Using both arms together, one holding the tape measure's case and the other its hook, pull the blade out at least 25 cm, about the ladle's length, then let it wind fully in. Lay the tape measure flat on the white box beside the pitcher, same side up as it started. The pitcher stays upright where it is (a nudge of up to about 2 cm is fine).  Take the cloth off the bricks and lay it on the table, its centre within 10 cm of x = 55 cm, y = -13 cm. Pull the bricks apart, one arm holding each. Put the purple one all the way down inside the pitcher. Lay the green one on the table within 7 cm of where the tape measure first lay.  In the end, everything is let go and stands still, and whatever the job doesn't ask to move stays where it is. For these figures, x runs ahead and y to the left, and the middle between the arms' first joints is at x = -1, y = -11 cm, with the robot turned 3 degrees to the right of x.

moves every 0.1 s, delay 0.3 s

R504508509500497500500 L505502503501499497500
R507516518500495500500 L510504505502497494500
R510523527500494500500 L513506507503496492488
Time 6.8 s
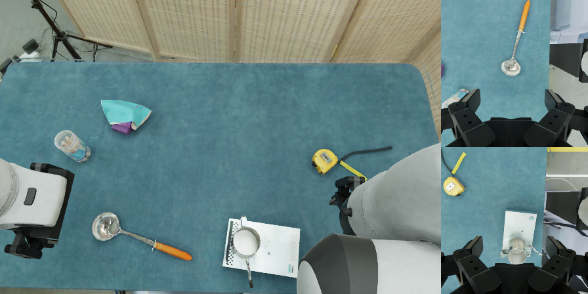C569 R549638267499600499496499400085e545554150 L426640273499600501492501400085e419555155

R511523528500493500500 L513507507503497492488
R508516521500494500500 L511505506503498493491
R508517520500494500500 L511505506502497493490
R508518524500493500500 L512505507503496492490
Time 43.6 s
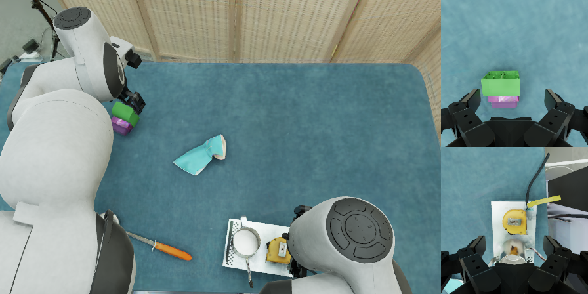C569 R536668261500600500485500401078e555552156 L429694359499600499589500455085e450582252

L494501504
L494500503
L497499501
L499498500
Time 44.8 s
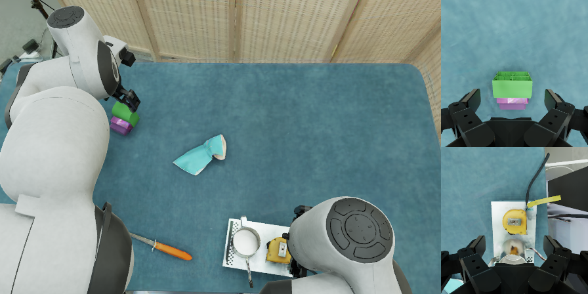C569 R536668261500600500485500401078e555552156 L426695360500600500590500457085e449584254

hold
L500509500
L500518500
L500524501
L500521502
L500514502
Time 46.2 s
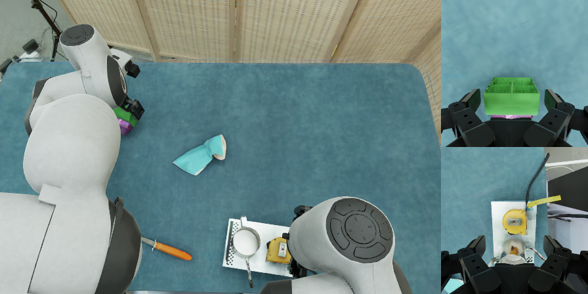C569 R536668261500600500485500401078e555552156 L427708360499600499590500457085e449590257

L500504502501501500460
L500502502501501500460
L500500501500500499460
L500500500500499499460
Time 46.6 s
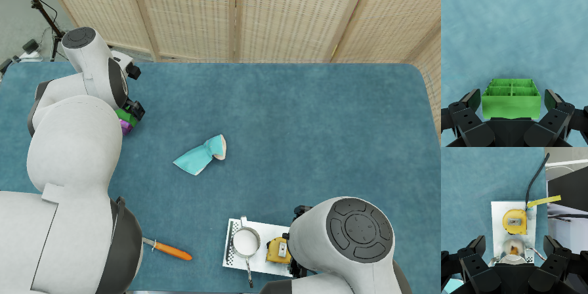C569 R536668261500600500485500401078e555552156 L427709360499600499590500456083e449591258

L500500500500500500460
L500501500500500500460
L500501500500500500460
L500501500500500500460
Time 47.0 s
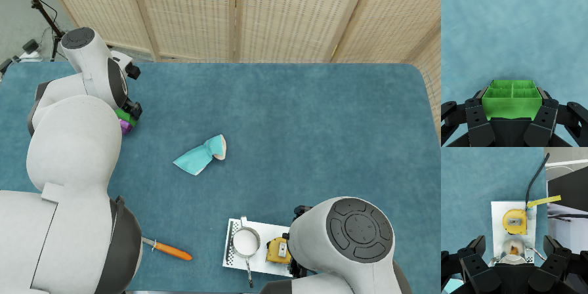C569 R536668261500600500485500401078e555552156 L426709360500600500590500456060e449591258

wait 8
R497498505502496502500 L501493500
R495497509503492503500 L502485500
R492495513505488505500 L504478499
R491493515505486506500 L505475496499499499490
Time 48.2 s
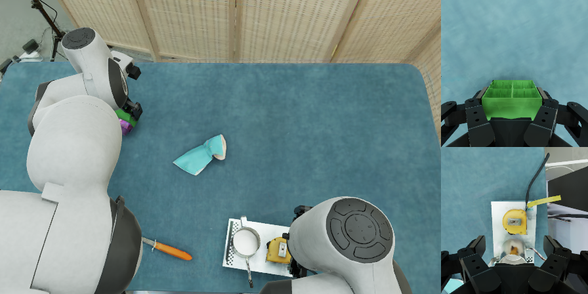C569 R536668262500600501488501401078e556552156 L427709361500600500590500456060e449590258

R490492518506485507494 L509476494499498498490
R491493519506484506494 L512476492499497497490
R490494519506484506494 L516476490499497496490
R489494518506484507500 L518477488498497495490
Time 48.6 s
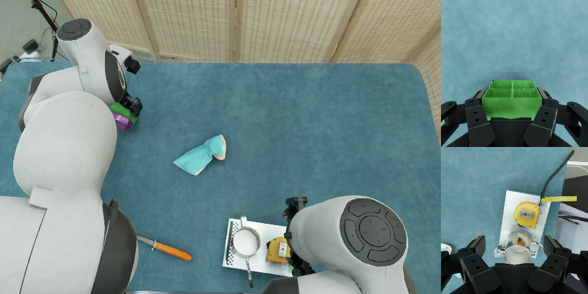C569 R534665267493599508505508400077e558552158 L429702360502600500590498456060e449587255

R489492519506484507500 L521480486498496493490
R490492519506484507500 L524482484498495492490
R490493519506484506500 L526483483498494491490
R490493519506484507500 L527484483498494491490
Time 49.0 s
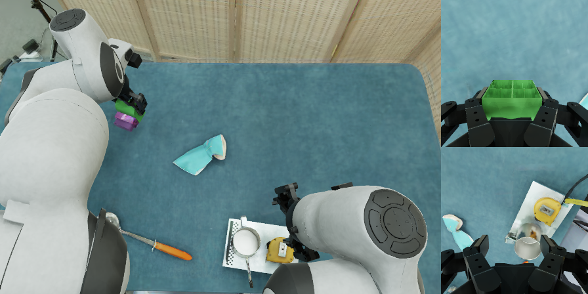C569 R529662276480597515530521407070e564551162 L437692356510599497592490461060e448579250

R489493519506484507493 L526484483498495490490
R490492520506484507493 L526484482498495491490
R490492520506484506494 L526484482498495491490
R490493519506484506500 L527484483499495491490
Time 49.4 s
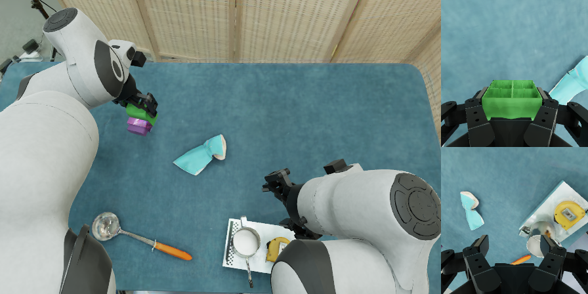C569 R526659283469593518547531418069e569551168 L447687350522598496592478468060e447573246

R489493519506484507500 L527485483498494490490
R490493519506484507500 L525485483498494490490
R490492519506483507495 L526484483498495491490e489486485
R490492519506483506495 L526484483498495491490
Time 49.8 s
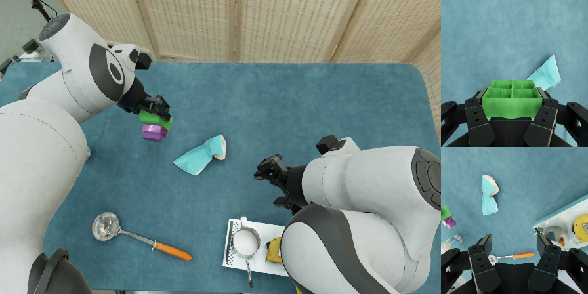C569 R522656290457588518562543435061e574552176 L458681342535594495590465476060e445567240

R490492519506484507495 L526484484498494490490
R490492519506484507500 L525486484498494490490
R490492519506484507500 L526486483498495491490
R490491519506484506500 L528484483499495491490
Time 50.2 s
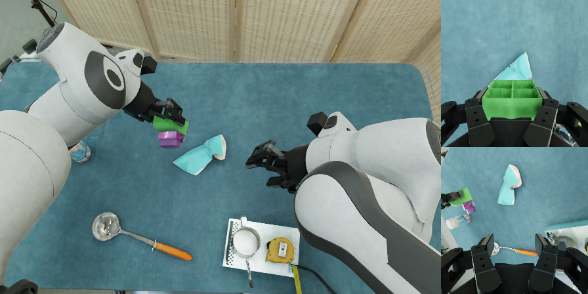C569 R518652299444582514572556459055e578553186 L470674335550587496586450485060e441561233

R490492519506484506500 L526484484499495491490
R490494517505485506500 L522487485498495492490
R494496512503491504500 L513492491499497495490
R490500508502493503494 L511493494500497496490
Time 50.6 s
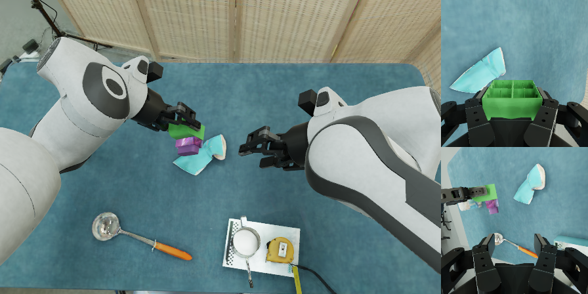C569 R514649306434575507574566483054e581555195 L482668328561579497579439493060e439558228

R488504506503493503494 L511492493499497495490
R486505507502494503500 L512491492499498495490
R490504506502497502500 L508493494499498497490
R493503503 L506495497
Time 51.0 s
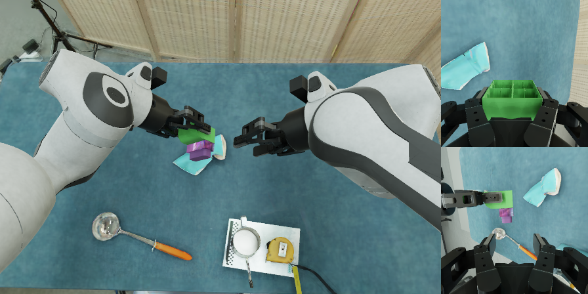C569 R511649310431572502572569494050e582557202 L486666325566576499575434497060e437556225

R494504501 L505496496500499498490
R494504501 L505496497500499497490
R493504502500499500500 L504496497
R493503502 L505496497499499498490
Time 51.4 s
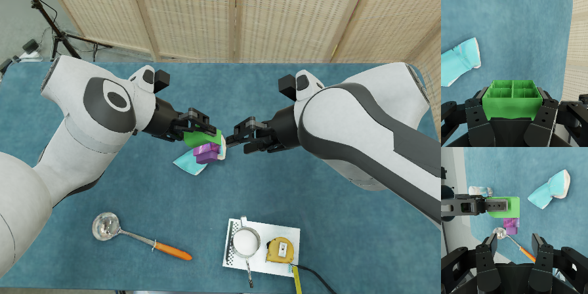C569 R507651311430571500571570499048e583559207 L490664323568573499573432499060e437555223

R495501502501499501500 L504496498
R498500501 L502497498
L500498499
L500497499
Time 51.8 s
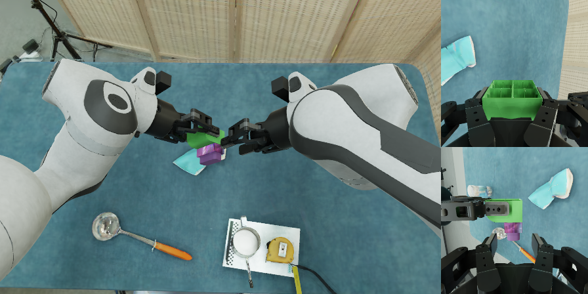C569 R505653312430571500571570500048e582559209 L492663322570571500571430500060e436554222

L500498499
L500498499
hold
hold
hold
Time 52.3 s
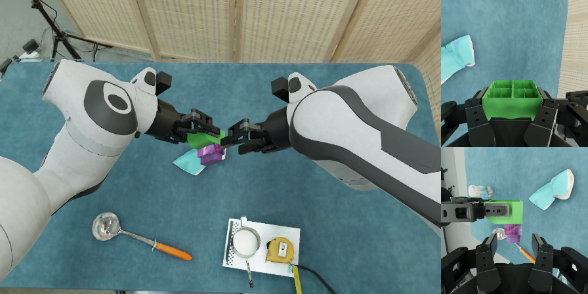C569 R505653312429571500571571500048e583560209 L492663321570571500571430500060e436554222

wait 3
R496503500
R492507500
R489511500
R490511500
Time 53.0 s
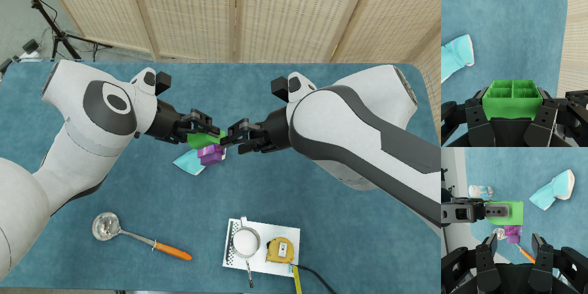C569 R504653312429570500570571500048e583560210 L492663321570571500571430500060e436554222

R493508500
R496505500
R496505500
R496506500
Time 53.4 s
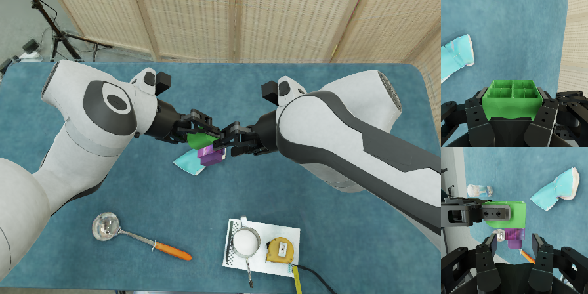C569 R500657312429571500571571500048e582560212 L492663321570571500571430500060e436554222

R495506500
R496504500
R497504500
R498504500
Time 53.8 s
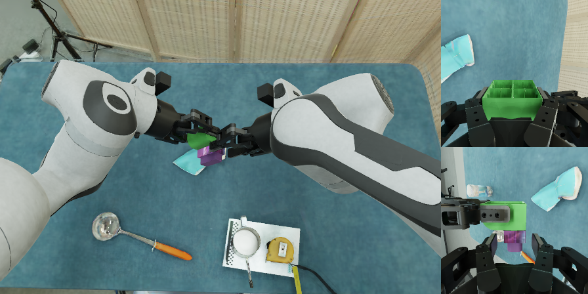C569 R499659312429571500571571500048e582561214 L492663321570571500571430500060e436554222

R498503500500500500460
R499501500500500500460
R500501500500500500460
R501501501500500500466
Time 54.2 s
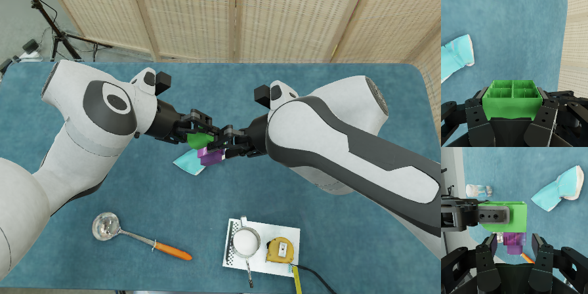C569 R497660312429570500570571500044e582561215 L492663321570571500571430500060e436554222

R500501500500500500471
R500501500500500500471
R500501501500500500471
R500501501
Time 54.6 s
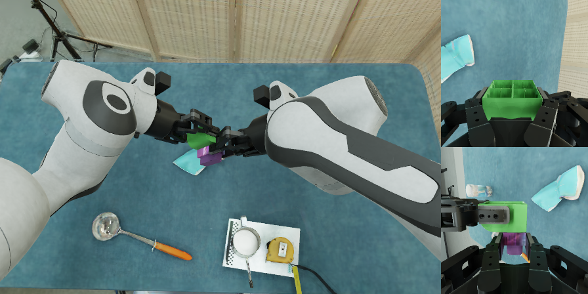C569 R497660312429570500570571500029e582562215 L491663321570571500571430500060e436554222

R501500501
hold
hold
hold
hold
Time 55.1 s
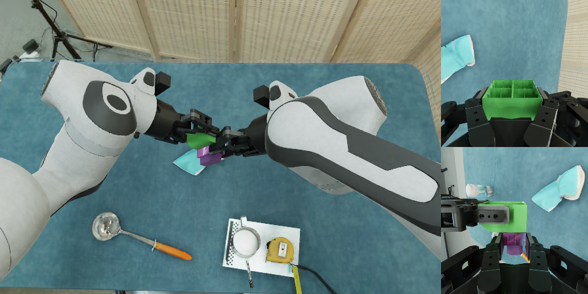C569 R498660312429570500570571500029e582562215 L492663321570571500571430500060e436554222

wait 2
R500500498 L500499502
R500500496 L500499503
R500500493 L500499507
R499501490 L499500510
R498501488 L498500512
R498501488 L497500512
R500498492 L497503509
R499498492 L497503508
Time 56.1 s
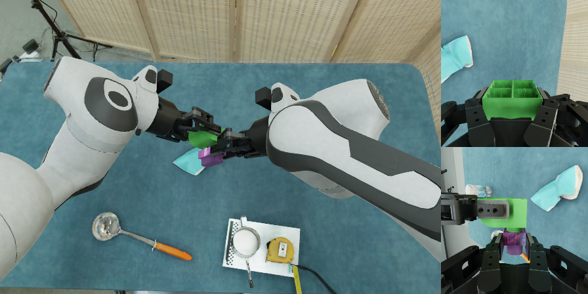C569 R498660309429571500571571500029e583561213 L492662324571570499571429500060e437555223

R499499494 L497503506
R499500498 L497503503
R499500499 L497503503
R499499498 L497503503
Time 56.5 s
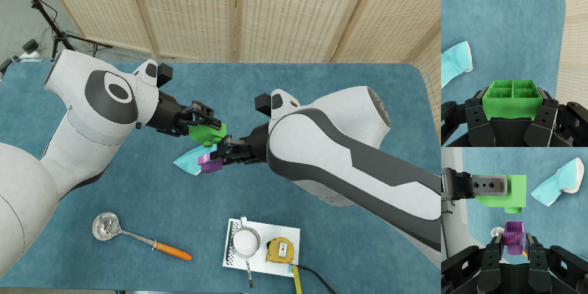C569 R498660307429571500571571500029e583561212 L492662326571571499571429500060e438556225

R498499498 L497503503
R499500498 L498502502
hold
hold
hold
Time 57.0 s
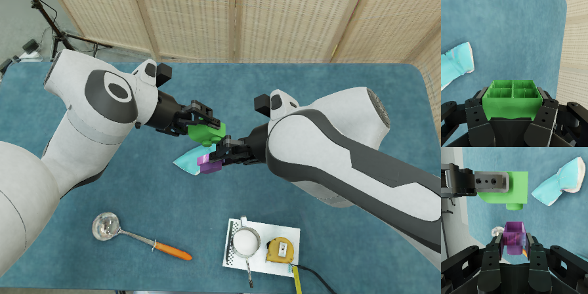C569 R497660307429570500570571500029e582560210 L492662326571571499571429501060e438556225

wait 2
R503500492500500495490 L501502502501502504490
R507500484500500490490 L503503504502503509490
R511501475500500484490 L506505507502505514490
R512500472500500482490 L507506507502507516490
R514500469500501481490 L504507508502507517490
R515499469501501482490 L503506509502506517490
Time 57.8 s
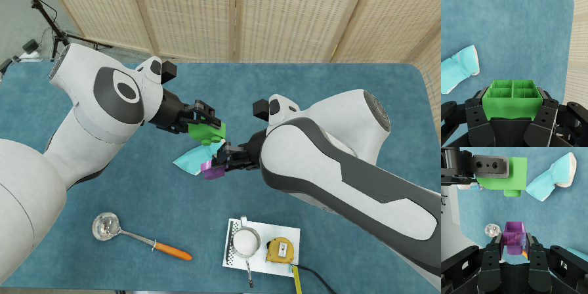C569 R499660302436577500577564501029e579557206 L492664327564577499577436496060e440557226

R515498470501500482490 L504505508502506517490
R515497470501500482490 L505505508502507518490
R514497470501501482490 L504506508502506518490
R513498471501501482490 L503505508502506517490
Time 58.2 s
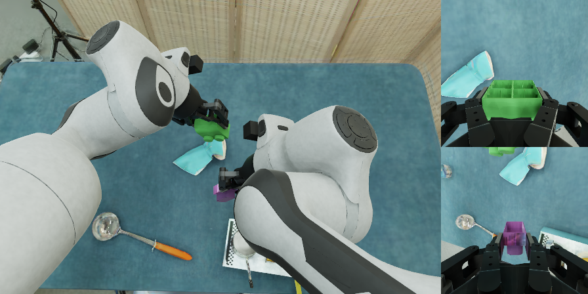C569 R505661288462593499593538501029e571551191 L495667331541591497590459483060e447560227

R508499483501500489490 L501502505501504510490
R506499487501500492490 L500501504501503508490
R508501486501501492490 L499502504501503509490
R507501483501501491490 L502503504501503510490
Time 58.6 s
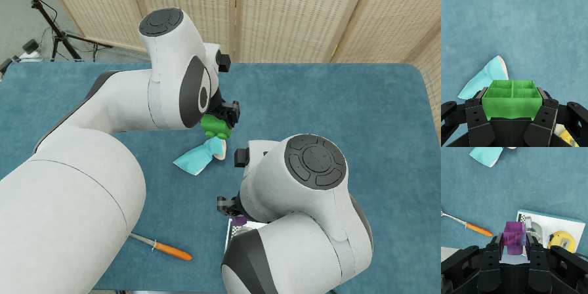C569 R510661277483599499599517501029e571550182 L497669333521598497594479474060e453563229

R504499489502500494490 L504502503501502507490
R504501493501500496490 L499500503501501505490
R502502494 L497499502500501504490
R501502494 L500500502500501504490
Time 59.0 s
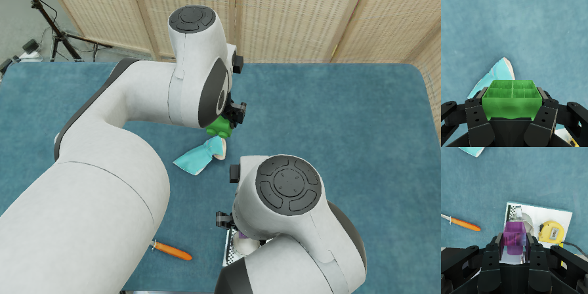C569 R512662271496600499600504500029e571550178 L499671335508600499595492469060e457566230

R501501495501500499490 L501501502500501504490
R501502495 L500501502501501504490
R501502495501500498490 L499500501501501504490
R501501497 L500500501
